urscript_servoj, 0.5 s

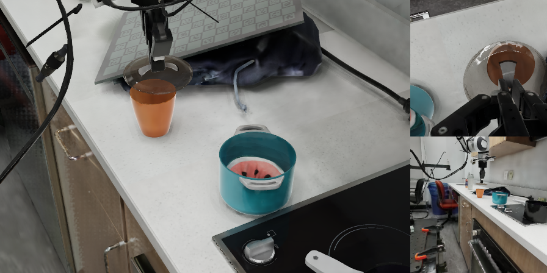R joints 23 23 9 -94 -2 118 45, 577 351 147, 1 4 -100, 22 97 4, 12. Camera 217 -478 683, 38 70 -61, 88 -48 0
servoj([0.3969, 0.3972, 0.1619, -1.6335, -0.0395, 2.0599, 0.7930])
rq_move(221)

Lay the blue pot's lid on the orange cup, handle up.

servoj([0.3904, 0.4181, 0.1770, -1.6028, -0.0699, 2.0397, 0.8295])
rq_move(255)
